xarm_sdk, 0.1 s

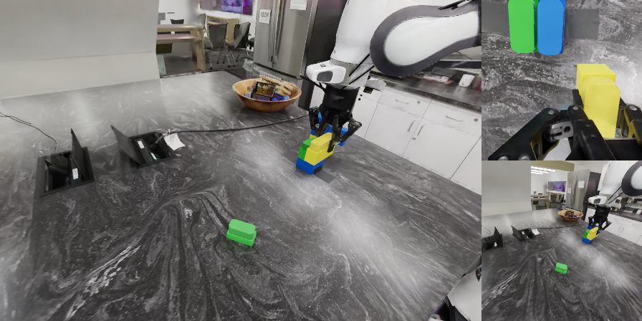R 478 -8 146, 1 0 -100, -97 25 -1, 32. Camera 382 576 464, 43 -69 -57, -83 -55 4
arm.set_servo_cartesian([477.7, -8.4, 146.3, -179.3, 0.4, -104.5])
arm.set_gripper_position(305)

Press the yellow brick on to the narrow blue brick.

arm.set_servo_cartesian([495.3, -53.6, 158.4, -180.1, -0.3, -104.7])
arm.set_gripper_position(0)
